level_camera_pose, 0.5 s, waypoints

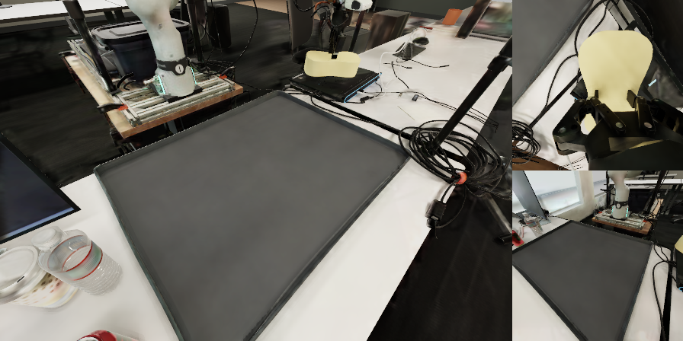R 332 303 975, 0 100 3, 4 -3 100, 60. Camera 469, 1 72 69, 100 -1 0
R583576494500600503504497600060

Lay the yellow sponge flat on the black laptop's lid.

R597580518500600500506500600021
